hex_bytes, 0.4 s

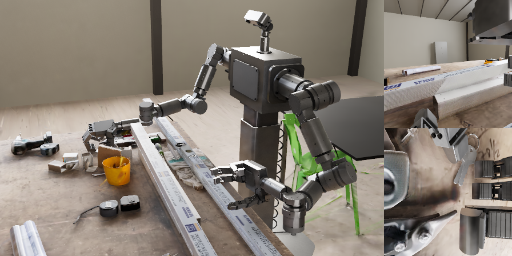R -473 855 2028, -12 99 -7, 97 11 -22, 20, tips -60 -76 128, -63 -103 127, -38 -116 123, -6 -90 65. L 115 731 1373, -88 36 -32, -44 -32 84, 129, tips -62 47 147, -95 192 126, -74 219 119, -11 105 32. Camera 861, 0 34 94, 100 0 0

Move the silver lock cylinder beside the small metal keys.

8248047FB804804833D5E800800800800800800800800800800800800800800800800800800000800800800800800800800800800800800800
